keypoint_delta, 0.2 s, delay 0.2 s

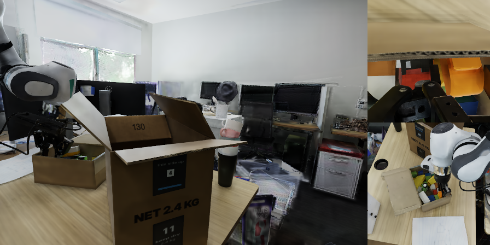R -474 297 665, -23 97 2, -97 -23 10, 43. Camera 382, 1 20 98, 100 -5 0

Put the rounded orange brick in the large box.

R500500500458490505541510496
